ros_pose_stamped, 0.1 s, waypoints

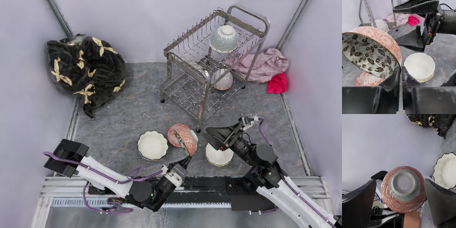R 145 -106 268, 67 73 16, 20 4 -98, 77. L 48 -29 258, 76 -64 10, -63 -77 -8, 2. Camera -170 9 954, 50 3 -87, 1 -100 -3
right_pose: {position: {x: 0.1446, y: -0.1057, z: 0.2684}, orientation: {x: -0.617, y: 0.198, z: -0.317, w: 0.692}}
right_gripper: {position: 0.0773}
left_pose: {position: {x: 0.0481, y: -0.0292, z: 0.2580}, orientation: {x: 0.621, y: -0.254, z: 0.707, w: 0.224}}
left_gripper: {position: 0.0020}

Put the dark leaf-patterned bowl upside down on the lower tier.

right_pose: {position: {x: 0.1504, y: -0.0918, z: 0.2639}, orientation: {x: -0.614, y: 0.204, z: -0.343, w: 0.681}}
right_gripper: {position: 0.0782}
left_pose: {position: {x: 0.0482, y: -0.0291, z: 0.2580}, orientation: {x: 0.623, y: -0.253, z: 0.707, w: 0.220}}
left_gripper: {position: 0.0000}
